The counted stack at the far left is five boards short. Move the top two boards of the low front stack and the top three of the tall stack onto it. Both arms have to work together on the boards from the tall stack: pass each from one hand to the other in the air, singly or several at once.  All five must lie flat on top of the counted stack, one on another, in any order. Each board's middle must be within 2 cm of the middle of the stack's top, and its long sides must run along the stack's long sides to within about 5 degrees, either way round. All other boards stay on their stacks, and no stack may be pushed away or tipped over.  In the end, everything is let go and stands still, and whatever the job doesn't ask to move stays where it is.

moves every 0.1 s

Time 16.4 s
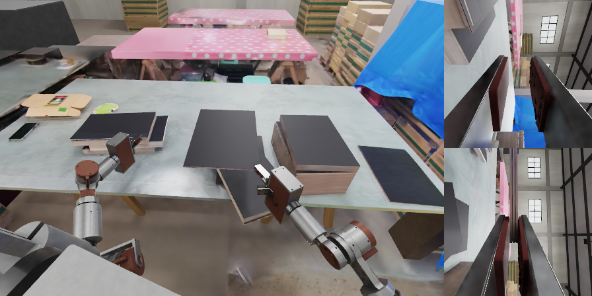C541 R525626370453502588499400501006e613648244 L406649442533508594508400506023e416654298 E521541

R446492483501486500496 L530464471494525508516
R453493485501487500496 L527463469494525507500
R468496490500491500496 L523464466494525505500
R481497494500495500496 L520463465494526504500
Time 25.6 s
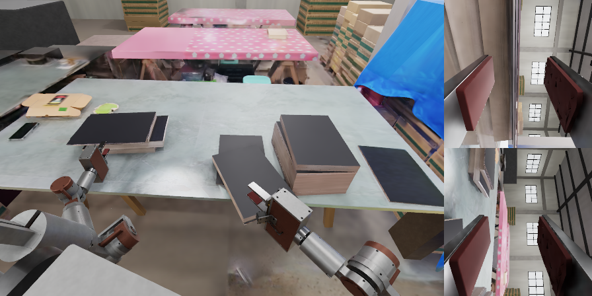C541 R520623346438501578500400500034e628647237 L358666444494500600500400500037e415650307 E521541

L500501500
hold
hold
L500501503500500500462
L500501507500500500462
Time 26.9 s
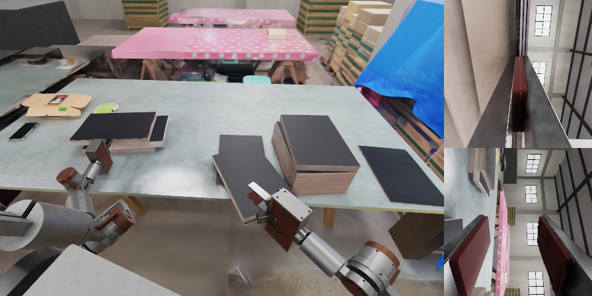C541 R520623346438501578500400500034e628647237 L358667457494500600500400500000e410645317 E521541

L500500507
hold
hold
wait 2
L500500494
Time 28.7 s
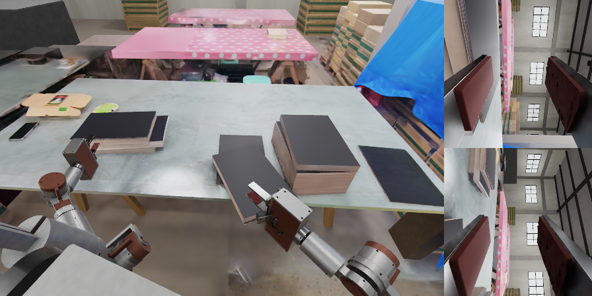C541 R520623346438501578500400500034e628647237 L359646431493499600500400499039e425652299 E521541

hold
hold
hold
hold
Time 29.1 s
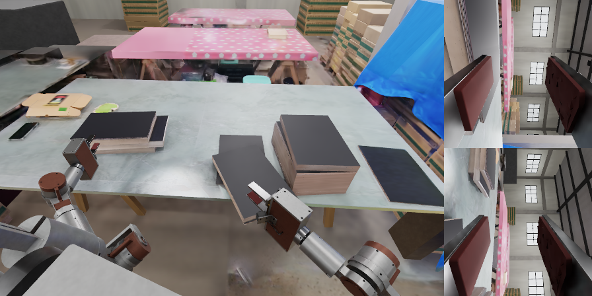C541 R520623346438501578500400500034e628647237 L359646431493499600500400499039e425652299 E521541

hold
hold
hold
hold
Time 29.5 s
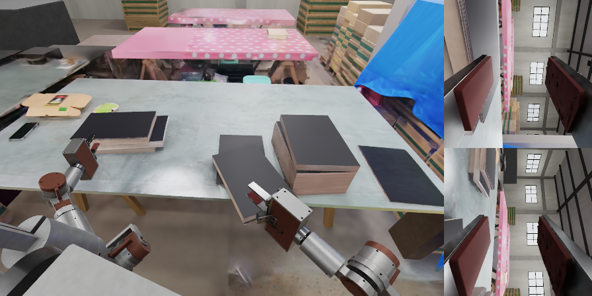C541 R520623346438501578500400500034e628647237 L359646431493499600500400499039e425652299 E521541

hold
hold
hold
hold
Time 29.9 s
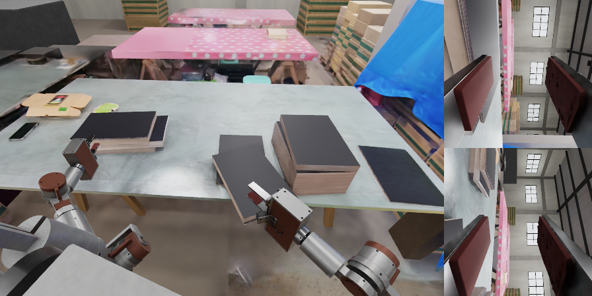C541 R520623346438501578500400500034e628647237 L359646431493499600500400499039e425652299 E521541

done
